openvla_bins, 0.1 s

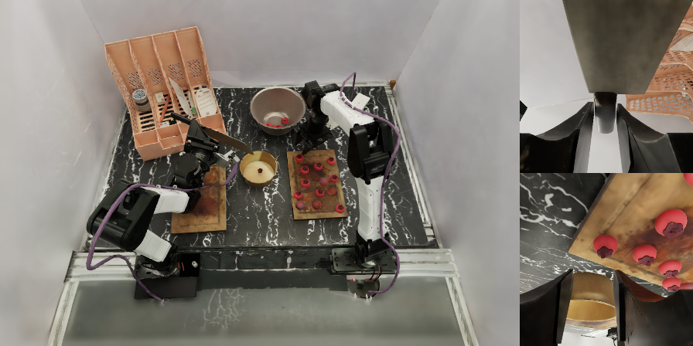R 154 -95 1071, -3 47 88, 54 75 -38, 41. L -202 -145 935, 13 -89 44, -30 39 87, 22. Camera 971, -1 -48 -88

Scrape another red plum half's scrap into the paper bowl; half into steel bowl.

128 128 128 128 128 128 118 128 128 128 128 128 128 0
